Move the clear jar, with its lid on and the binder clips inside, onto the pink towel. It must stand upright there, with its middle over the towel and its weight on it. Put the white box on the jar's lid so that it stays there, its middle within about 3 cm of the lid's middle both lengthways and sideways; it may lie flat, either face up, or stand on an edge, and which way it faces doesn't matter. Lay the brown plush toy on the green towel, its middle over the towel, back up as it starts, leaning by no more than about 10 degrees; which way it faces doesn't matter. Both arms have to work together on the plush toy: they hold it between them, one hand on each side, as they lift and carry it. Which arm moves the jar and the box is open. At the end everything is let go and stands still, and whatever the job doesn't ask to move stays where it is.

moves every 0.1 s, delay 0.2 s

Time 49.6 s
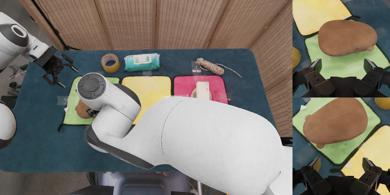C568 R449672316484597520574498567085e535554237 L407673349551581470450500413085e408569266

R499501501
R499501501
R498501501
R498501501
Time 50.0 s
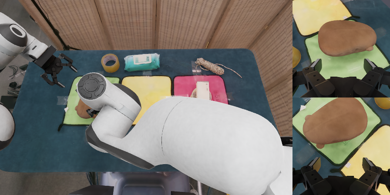C568 R450672316484597520574498567085e535554237 L407673349551581471450500413085e408569265

R498501501
R498501501
R498501501
R498501501
R498501501
R498501501
R498501501
R498501501
R498501501
R498501501
R498501501
R498500502
R499500502
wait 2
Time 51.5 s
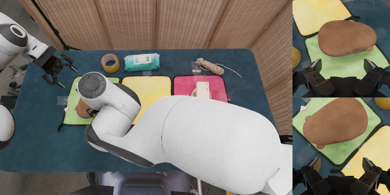C568 R449672316484597520574499567085e535555238 L407673349551581471450500413085e408569265

done
